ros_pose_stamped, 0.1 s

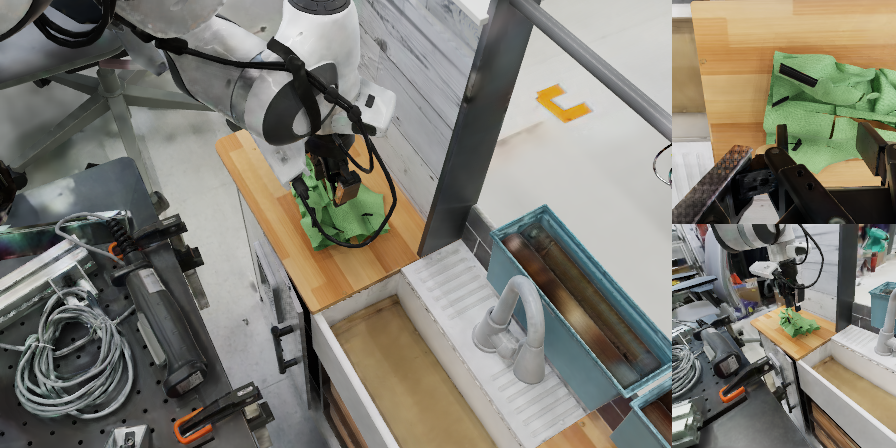R 576 150 227, 3 0 -100, -8 100 0, 54. Camera 347 -367 985, 23 50 -84, 91 -42 0
pose: {position: {x: 0.5763, y: 0.1497, z: 0.2269}, orientation: {x: -0.039, y: 0.999, z: 0.000, w: 0.016}}
gripper: {position: 0.0537}

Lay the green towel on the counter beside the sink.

pose: {position: {x: 0.5761, y: 0.1495, z: 0.2268}, orientation: {x: -0.038, y: 0.999, z: 0.000, w: 0.017}}
